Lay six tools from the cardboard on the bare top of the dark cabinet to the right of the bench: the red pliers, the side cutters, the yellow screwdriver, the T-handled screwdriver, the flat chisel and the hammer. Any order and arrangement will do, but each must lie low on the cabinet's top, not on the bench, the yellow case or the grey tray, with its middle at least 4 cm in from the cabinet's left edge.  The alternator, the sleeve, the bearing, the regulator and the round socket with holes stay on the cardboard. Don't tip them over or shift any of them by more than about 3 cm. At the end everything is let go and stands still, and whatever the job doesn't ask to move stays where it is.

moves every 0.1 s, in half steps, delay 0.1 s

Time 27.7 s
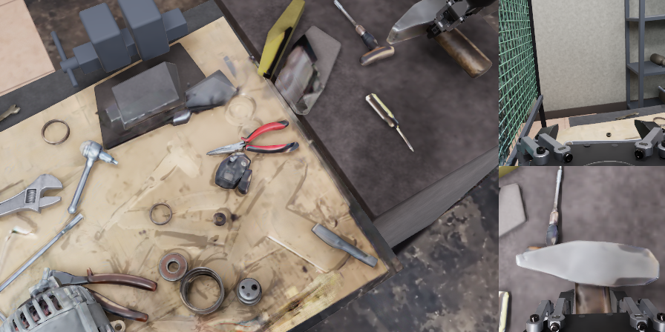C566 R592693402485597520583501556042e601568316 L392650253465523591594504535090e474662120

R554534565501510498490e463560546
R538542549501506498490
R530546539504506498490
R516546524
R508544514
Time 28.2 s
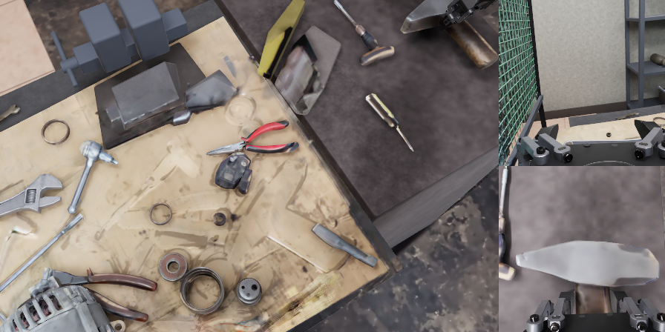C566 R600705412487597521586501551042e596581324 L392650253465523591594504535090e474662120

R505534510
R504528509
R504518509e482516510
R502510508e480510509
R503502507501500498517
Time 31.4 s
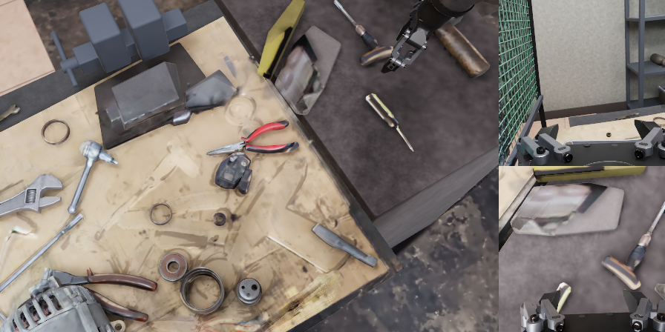C566 R559692381478597510538500592075e587554315 L392650253465523591594504535090e474662120

R382498429499454502500
R387502425498452499500
R390504427498454499500
R394504432498456499500e471500506
R409504438498462499500e479504508
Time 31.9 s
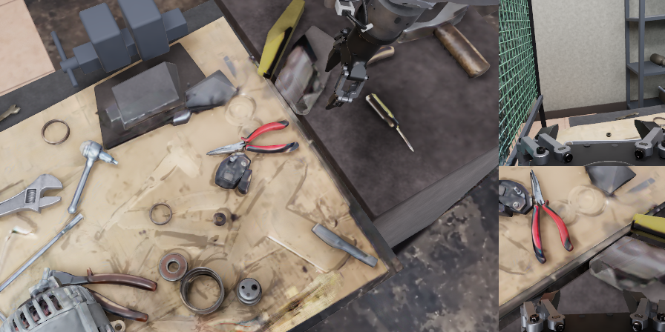C566 R531691365476597500498500600075e576551315 L392650253465523591594504535090e474662120

R414502446499466502500
R432506454500474500500
R442508460498482499500
R459510471498490499500
R470512480e493510508
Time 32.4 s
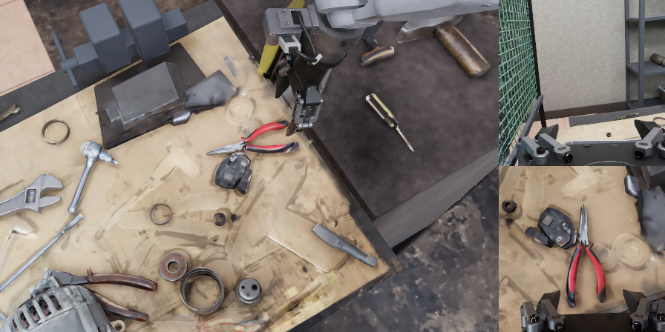C566 R514692355477597495478500598075e570551316 L392650253465523591594504535090e474662120

R486510489e504508505
R495504492
hold
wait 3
R496516500
R491530499
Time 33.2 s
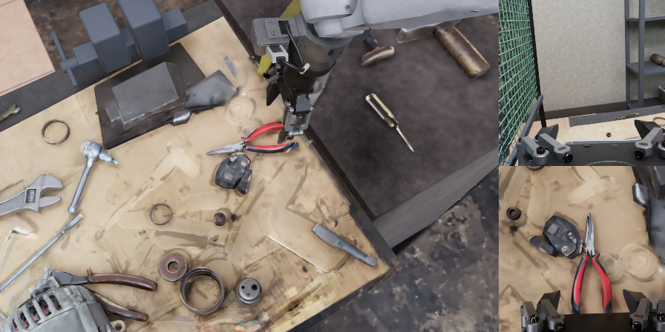C566 R512694353477597495478500598075e568553318 L392650253465523591594504535090e474662120

R490544497
R488546497
R488542497
R489536496
R489530498e498526515
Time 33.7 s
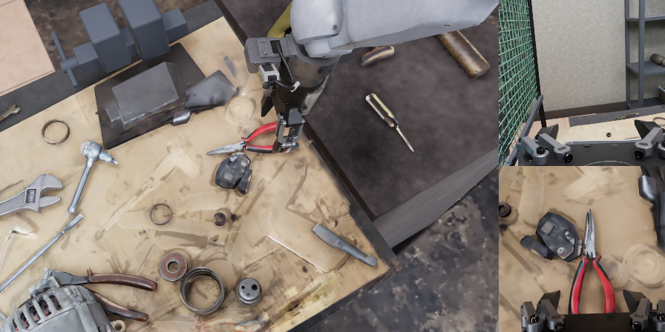C566 R509705353477597495478500598075e565559322 L392650253465523591594504535090e474662120

R492526498e502524513
R496520500
R496516500
R497508501500500500460
R497504501500498500460
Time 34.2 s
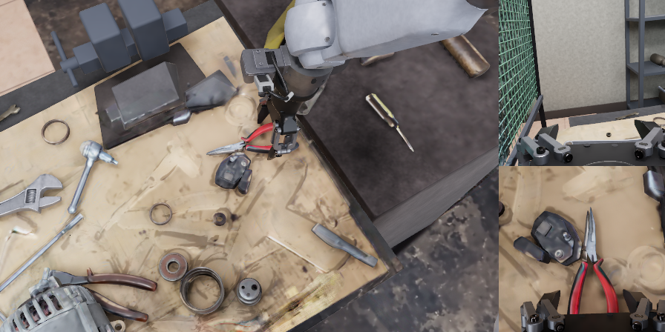C566 R508709352477597494478501598070e564563324 L392650253465523591594504535090e474662120

R497500501502498501460
R498500499500500500460
R499500497499500502460
R500500500499500502460
R500490500
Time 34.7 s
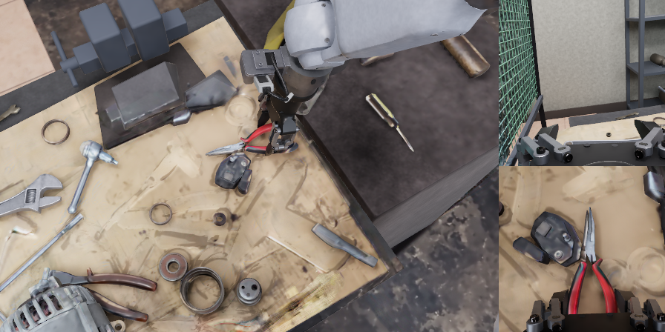C566 R508709352476597494478500597056e565562323 L392650253465523591594504535090e474662120

R500482500
R500464500
R500452500
R498452503
R498458503
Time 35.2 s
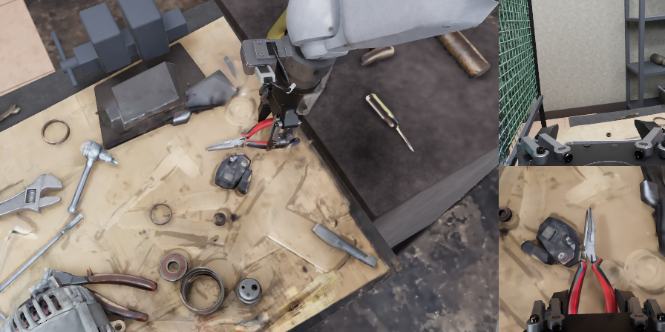C566 R508701352476597494477500597056e566559321 L392650253465523591594504535090e474662120

R500476500
R500490500
hold
hold
hold
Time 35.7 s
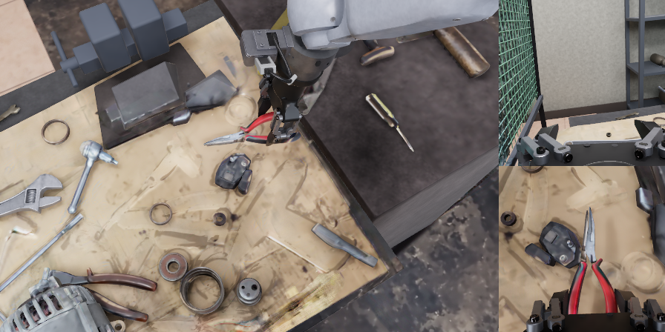C566 R508698352476597494477500597056e569555319 L392650253465523591594504535090e474662120

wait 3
R504484500
R511468502
R536464510500508500490
R562468514501516498490
R592480518501534498490
R607486520500550500490e610498468
